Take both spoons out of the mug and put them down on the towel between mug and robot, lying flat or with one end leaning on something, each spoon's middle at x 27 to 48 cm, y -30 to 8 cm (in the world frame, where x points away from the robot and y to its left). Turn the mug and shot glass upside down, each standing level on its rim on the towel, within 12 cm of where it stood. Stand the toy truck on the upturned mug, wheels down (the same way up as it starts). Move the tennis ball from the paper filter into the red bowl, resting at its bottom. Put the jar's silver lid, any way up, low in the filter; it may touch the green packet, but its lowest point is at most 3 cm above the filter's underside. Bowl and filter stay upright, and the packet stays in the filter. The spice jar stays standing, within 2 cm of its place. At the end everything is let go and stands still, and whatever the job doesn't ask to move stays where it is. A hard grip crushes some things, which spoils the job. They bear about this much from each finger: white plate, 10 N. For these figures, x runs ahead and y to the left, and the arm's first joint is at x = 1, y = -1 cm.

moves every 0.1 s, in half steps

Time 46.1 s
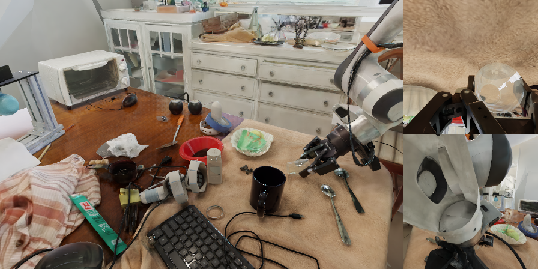C531 R572621398431572504492498400051e629470346

R501504504505498504490
R501502502506498502490
R503502503
R503502503
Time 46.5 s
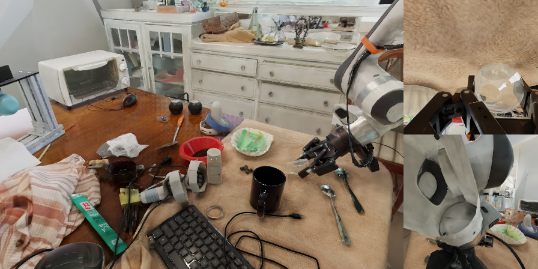C531 R572621398430572504492498400051e628471347

R504500501
R504500501
R504500501
R504500501
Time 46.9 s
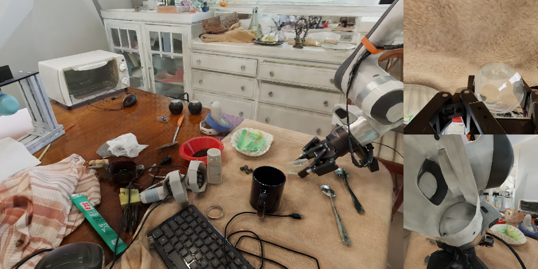C531 R572621399430571504493499400051e628471347

R504500501
R504500499
R504500499
R504500499
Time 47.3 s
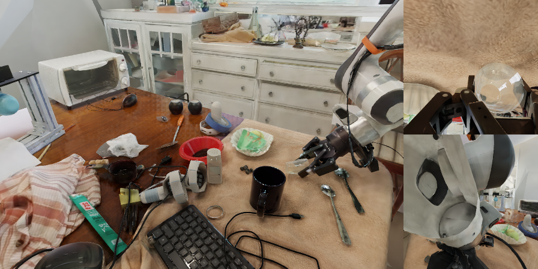C531 R572621399430571505493500400051e628471347

R504500499
hold
hold
hold
R502500499500500500514
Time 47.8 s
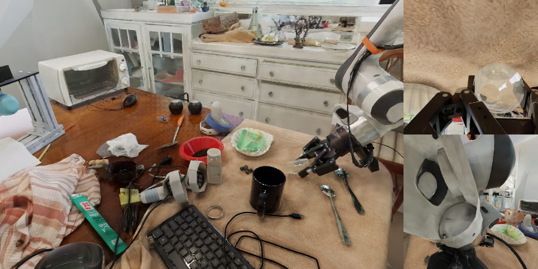C531 R572621399430571505493500400051e629471347

R502500499500500500511
R502500499500500500511
R501498498500500500505
R497496497
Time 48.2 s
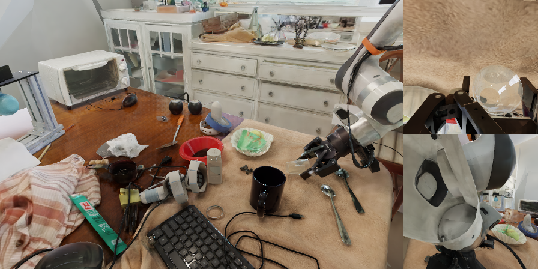C531 R573622399430572505493500400062e628471347

R495494496
R495494496
R495494496
R496494499
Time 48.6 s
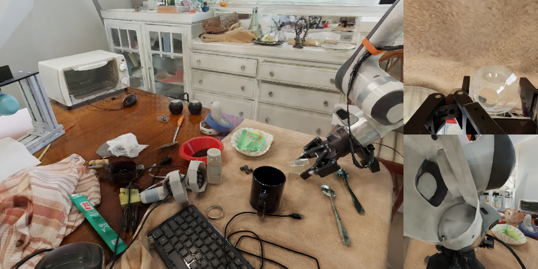C531 R573622399430572505493500400062e628471347

R496494499
R498494499
R498494499498500491500
R498494499499500481500
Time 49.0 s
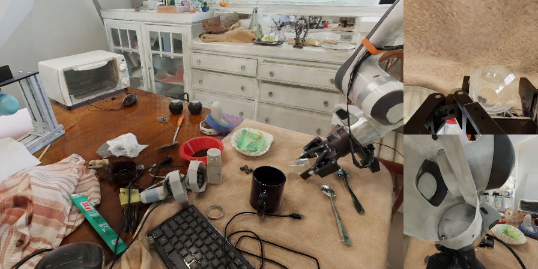C531 R573622399432573505493500400062e628471347

R499494498497500468500
R496492499494500461500
R494492500495500459500
R493492504495502457500
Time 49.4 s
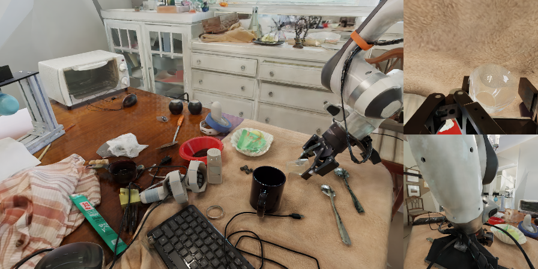C531 R574622398446584504494501400062e627470343

R496494505497502460500
R496496505496502463500
R498498508497504468500
R500498508496504470500
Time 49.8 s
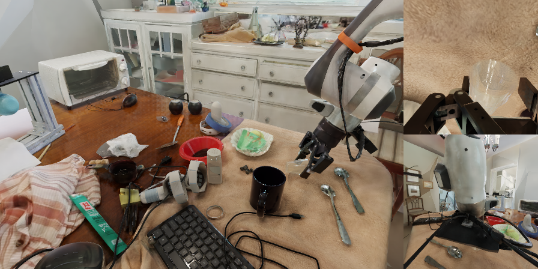C531 R573621398462593502495500400062e624469340

R502498507496506470500
R507500504498506470500
R510502501498506470500
R511504499498504470500
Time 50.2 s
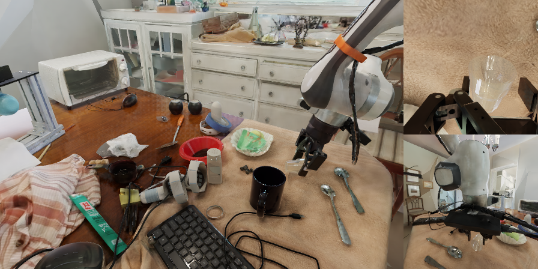C531 R572621399475597502495500400062e622469338

R511504497497504468500
R511504497495504465500
R514506496494506461500
R513508499494506457500
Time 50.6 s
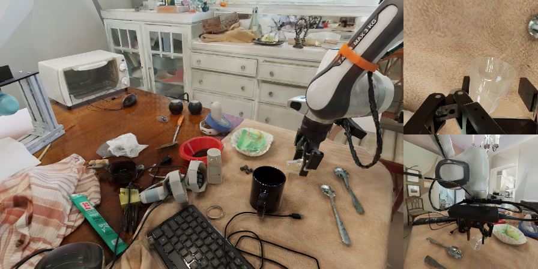C531 R573620398488599501496501400062e621469335

R509508505495506453500
R509510511497506451500
R510512517498506448500
R513514520501504446500
